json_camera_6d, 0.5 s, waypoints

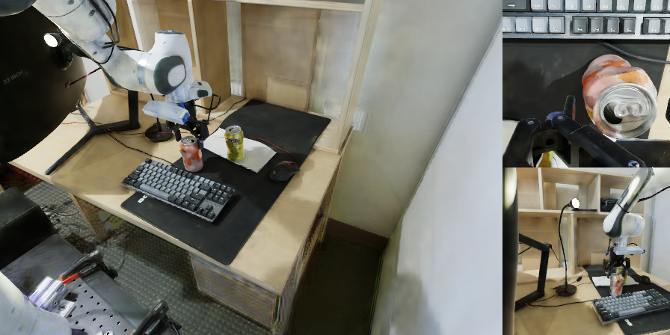R -202 -76 919, 1 77 64, -88 -30 38, 88. Camera 629, -1 -77 -64
{"arm": {"position": [-0.202, -0.076, 0.919], "rotation": [-0.478, 0.562, -0.675, -0.878, -0.297, 0.375], "gripper": 0.088}}

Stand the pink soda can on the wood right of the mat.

{"arm": {"position": [-0.203, -0.077, 0.917], "rotation": [-0.478, 0.562, -0.675, -0.878, -0.297, 0.375], "gripper": 0.088}}
